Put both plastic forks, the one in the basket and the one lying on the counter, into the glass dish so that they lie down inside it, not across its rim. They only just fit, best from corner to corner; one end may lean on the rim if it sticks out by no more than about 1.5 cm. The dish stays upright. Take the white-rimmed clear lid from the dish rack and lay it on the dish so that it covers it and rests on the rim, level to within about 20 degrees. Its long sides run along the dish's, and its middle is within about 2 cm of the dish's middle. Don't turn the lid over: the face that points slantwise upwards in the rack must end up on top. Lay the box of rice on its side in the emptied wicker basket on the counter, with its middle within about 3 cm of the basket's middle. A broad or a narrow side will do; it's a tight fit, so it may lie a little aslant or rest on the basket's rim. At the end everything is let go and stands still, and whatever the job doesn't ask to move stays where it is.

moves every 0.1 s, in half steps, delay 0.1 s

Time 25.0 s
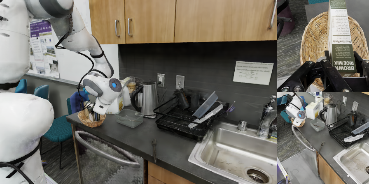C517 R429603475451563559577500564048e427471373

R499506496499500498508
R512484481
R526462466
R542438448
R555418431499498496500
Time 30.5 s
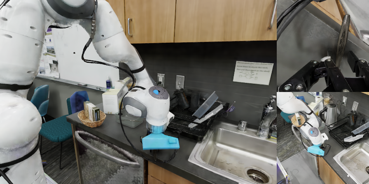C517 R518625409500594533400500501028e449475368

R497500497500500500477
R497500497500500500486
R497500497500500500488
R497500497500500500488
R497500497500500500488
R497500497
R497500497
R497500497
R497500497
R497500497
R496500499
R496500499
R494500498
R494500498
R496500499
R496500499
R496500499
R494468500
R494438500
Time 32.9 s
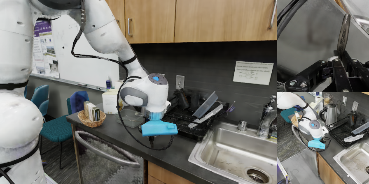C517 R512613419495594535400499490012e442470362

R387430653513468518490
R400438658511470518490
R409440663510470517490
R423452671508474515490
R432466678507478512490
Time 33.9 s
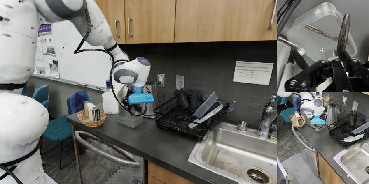C517 R483599476474587542408492461012e438474374

R505520562
R506508537
R503500526
R502496523
R499498518
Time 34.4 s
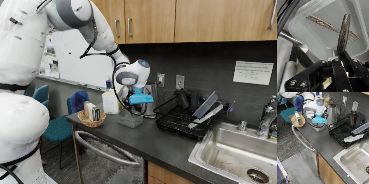C517 R483602484474587542408491462012e440478381

R497502512
R497506503
R498506499
R499502496
R499498496
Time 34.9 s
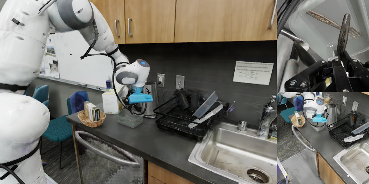C517 R483602486474587541408491463012e440479382

R499496498
R497496497
R496496499
R496496499
R497496497
R499498498
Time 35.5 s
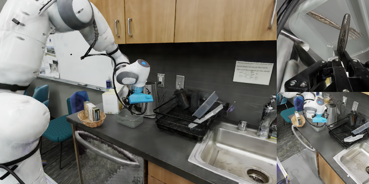C517 R483602486474587541408490463012e440479382

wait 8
R499518496
R498538493
R499558487
R504576487
R507580490499500498490
R512580495495502494490
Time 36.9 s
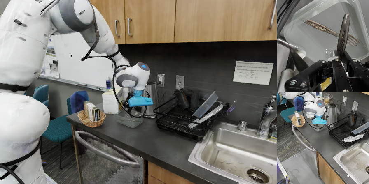C517 R482608483472588539408488462012e441481384

R509568505490502491490
R509558513485502487490
R508542517487502488490
R509530519492502491490
R511520518498502493515
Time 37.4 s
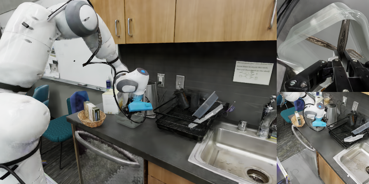C517 R482616481474591532408487462012e442484388

R515516513500504494515
R516514511500504494515
R514514510500504494507
R513488504
R513458498
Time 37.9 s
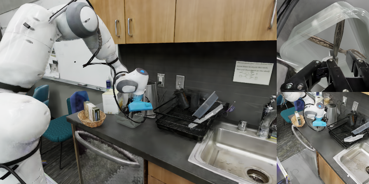C517 R483617482476592532408489463028e441485388

R525422478504506501500
R535392458507512506500
R551374425514522517505
R562368395518530524505
R570374374524538532508
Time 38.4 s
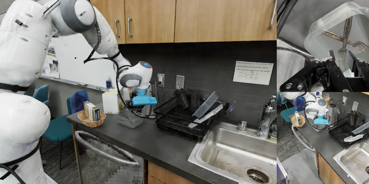C517 R493605480479591537405491470031e441481383

R572380367527542535500
R569388370532542534508
R567396376532544532500
R568402380534544533507
R571406385535544531500
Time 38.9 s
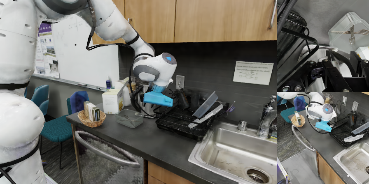C517 R514587457478580556403475498041e444472366

R576412387535546529508
R584418389535548529500
R589432393534552526506
R596442397534556526500
R603460403533558522500
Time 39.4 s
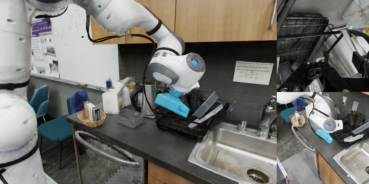C517 R535575435488566574413457523050e446469355

R610474407533560522500
R619496412532560518500
R626516416533560516500
R630532425532556513500
R634540433530554511500
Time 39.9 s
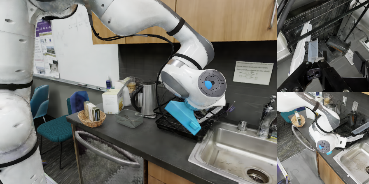C517 R558573415514552585433442547051e451471352

R612536451526540505500
R591528466520530502500
R559512484515516498500
R537498496512508495500
R520488502510504495500
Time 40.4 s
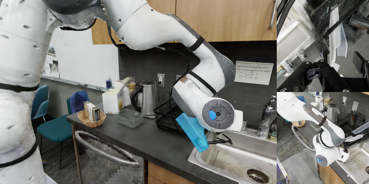C517 R574581406531544584449433554051e461477355

R514482502508502494500
R510482501508502494500
R508484500508502494500
R504488499506500493500
R502494499504500495500
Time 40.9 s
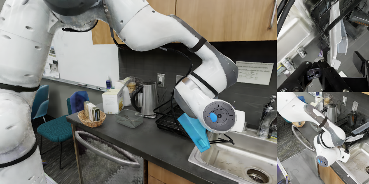C517 R576580406533542585449432553051e462478355

hold
hold
R497502503
R496502501
R498502499
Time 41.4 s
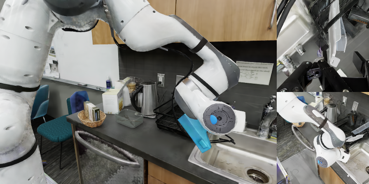C517 R577579406534540585448433552051e462478355

R498502499
R499502498
R498502499
R498502499
R511506520
R523510542498498501500
R531518557
R539526566
R537530559
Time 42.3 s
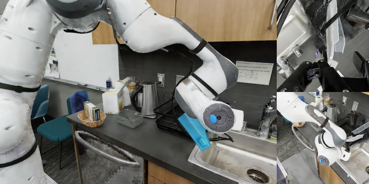C517 R577580411532539586447432551051e463479356

R536530550495502503500
R528522533495504503500
R524512519495504503500
R520506510495504503460
R517502505495504503460
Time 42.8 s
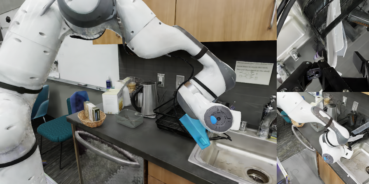C517 R580584418531539587446432550050e467483360

R515502504495504503460
R513502504495504503461
R511502505495504503471
R507504506498502501480
R503504503498500501489
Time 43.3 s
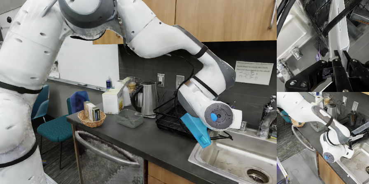C517 R582583418533540585447433552008e467484360

R500502500
hold
R496504499
R496504499
R496502499
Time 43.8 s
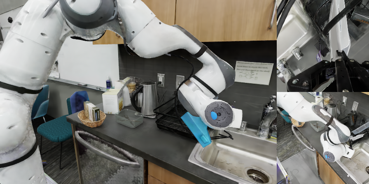C517 R583583418533541585448433553004e467484361

R496502499
hold
R499478496
R504454493
R507426490
R508402488
R503386488
R496380491
R485380496504502501497
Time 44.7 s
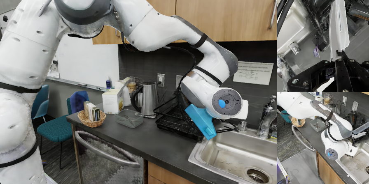C517 R585573417532542585447433553004e464481359

R475384499
R428392512512498508497
R381402522519496512497
R338416528524494517497
R308424532528492518497
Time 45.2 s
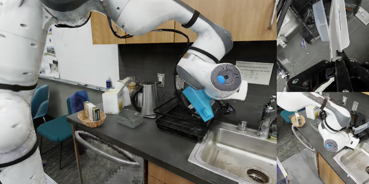C517 R579556421530539587450429549004e455474355

R292428536531490522497
R286430536533490522497
R286432534535490523497
R287434532536490521497
R289438531535490523497
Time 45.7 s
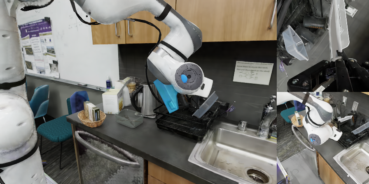C517 R548549430520530593458416535004e438465345

R289442531533488522497
R291448531531488523497
R294454530529488523497
R297468533522490523497
R301482534518490524497
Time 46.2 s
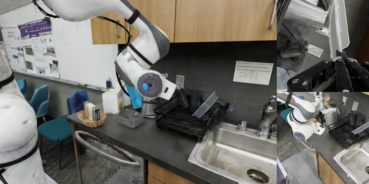C517 R513546439508518598470407520004e423462334

R316512540507494527497
R331538543497498526497
R360572551482504526497
R386594556472506525497
R419610558467512522497
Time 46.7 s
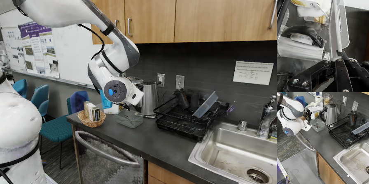C517 R482555449501521598486403521004e415462329

R445620561463516520497
R472606552466516515497
R492586548472512511497
R506548535484510506497
R514520523491508502497
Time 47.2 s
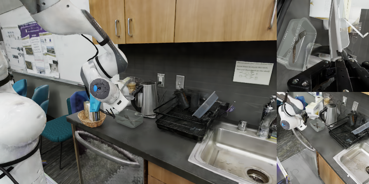C517 R470575458503542591499409542004e419462340

R513502512498506499497
R508490507
R505486504
R506486502
R504488501
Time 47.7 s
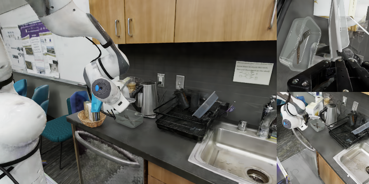C517 R472578460505544590501410544004e422462345

R502490499
R501492496
R502492494
R504494495
R502494494
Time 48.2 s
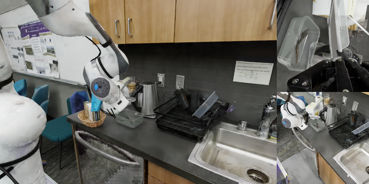C517 R472577461506544590501410544004e421462345

R500498494
R497500495
R495502494
R497502497
hold
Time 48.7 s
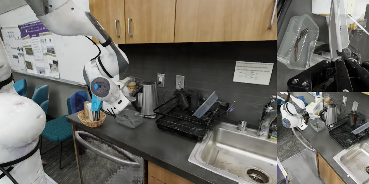C517 R472576460506543590500410544004e421462344

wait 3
R508518515
R517534526504498501497
R517536528
R523546536
R526550539
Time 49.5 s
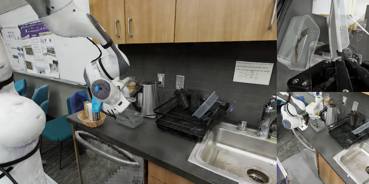C517 R473578461506543590500410543004e422462346

R525542536
R525542536
R524538532
R523536529
R521532527
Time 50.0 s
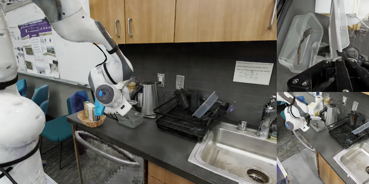C517 R474583464505543590500410543004e427464352

R520530525
R520530525
R520530525
R522532525
R521528523
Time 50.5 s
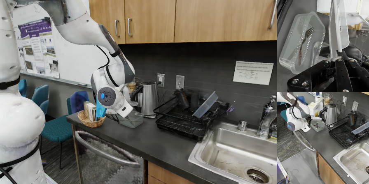C517 R475586466505543590500410543004e429465356

R517524520
R516520517
R516516515
R515514515
R515514515
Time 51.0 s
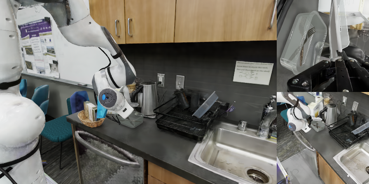C517 R476588466505543590500410543004e430465358

R515512515
R511506513
R507500512
R502496509
R501494504
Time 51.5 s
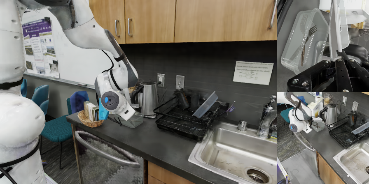C517 R478590468505542590501409542004e433467360

R499492504
R498492501
R494496498
R490504493
R491506489
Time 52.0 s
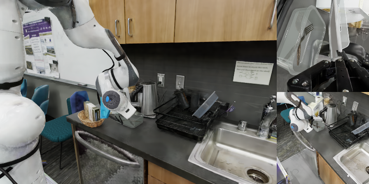C517 R479589469506541591500409541004e433467361

R491506489
R493506488
R493504490
R496502493
R497498495
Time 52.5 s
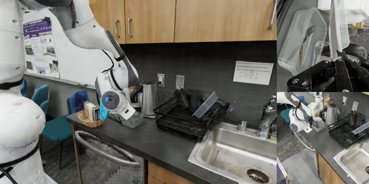C517 R478590469505542591501409542004e433467361

R499496498
R499494498
R501494498
R501496498
hold
hold
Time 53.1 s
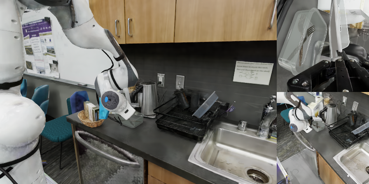C517 R478589468505542591500409542004e432467360

hold
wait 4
R507514498498494501497
R516528494493490502497
R525542493491486504497
R531552492489486503497
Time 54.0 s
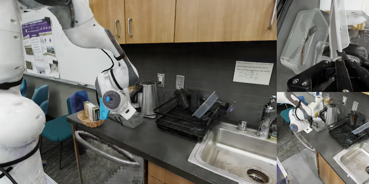C517 R478590467503543590499410543004e433467360

R537562496489486503497
R538572497487486502497
R540576497488486505497
R542582493486484504497
R541588489484484504497
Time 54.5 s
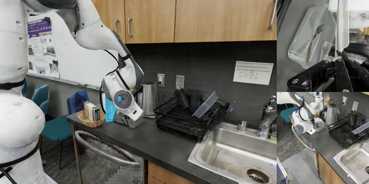C517 R483594465496548588495412548004e436468363

R541594489484484504496
R530580490486488504496
R521568493491492504495
R512546501493496504530
R507528506495496503530
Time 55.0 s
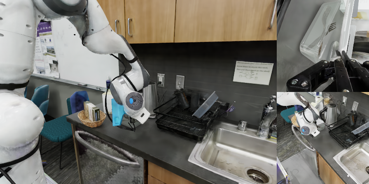C517 R488601464490553584492415552007e441472368

R506524508497496503530
R506522508497498503522
R508522509497498503513
R507522506497498503505
R509508490
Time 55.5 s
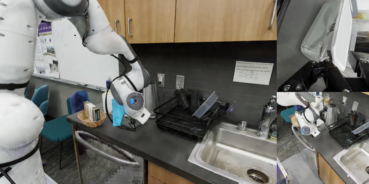C517 R488602464489554584492416553037e441472368

R510494472
R515464454
R514434444
R507402442
R498384441
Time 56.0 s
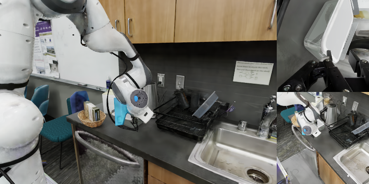C517 R491598460488555582492417555037e440470364

R492392450
R488410455
R485446466
R484476475
R487498482
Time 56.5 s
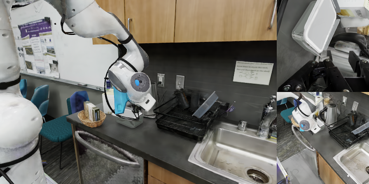C517 R492581454489554583492416553037e432464351

R490506485
R491508487
R495504490
R497498495
R496496499
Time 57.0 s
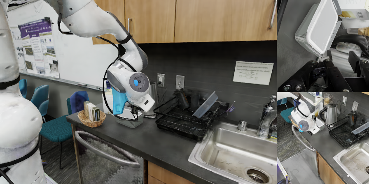C517 R491582452488555583493416554037e431464350

R498494501
R495494503
R497496503
R498498501
hold
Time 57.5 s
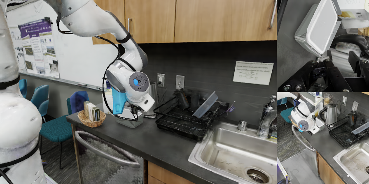C517 R490581452488555583493416554037e430464349

hold
hold
hold
hold
R479504523486492504490
R456506544472486509490
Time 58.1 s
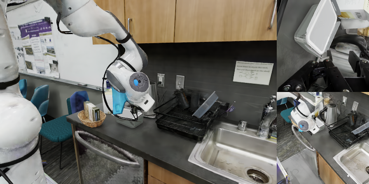C517 R490581452487555583493416554036e430464350

R433510572455482510478
R423512592446480507486
R413526606441484502476
R409540613441488495485
R410564609444494486488
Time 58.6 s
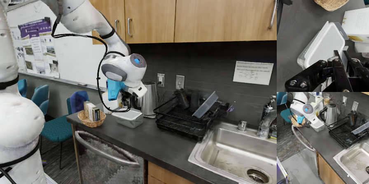C517 R473582462472575560488435575009e428464353

R411578607448500477495
R417586599454504470500
R419586593462506466500
R433578581472508469500
R446568572479508473500
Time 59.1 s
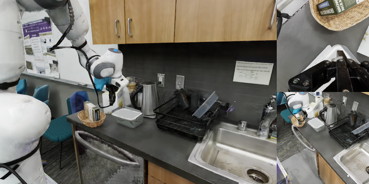C517 R454593475484594530479467592000e427467365

R474548555489506482500
R496530543497504489500
R509518534502502494500
R511512526
R507512525
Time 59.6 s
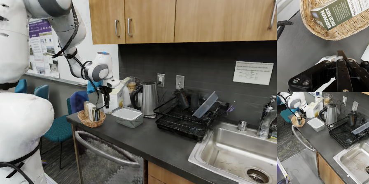C517 R449599480494597523479476595000e426470373

R501512525
R498512522
R497512516
R499508510
R501502504
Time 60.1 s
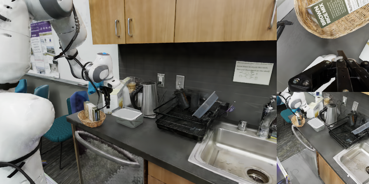C517 R449600483495597524478475595000e425471375

hold
R501496498
R499496496
R497496495
R497496495
R497496495
R497496495
R497496495
R497496495
R497498495
R497496495
R497498495
R497498495
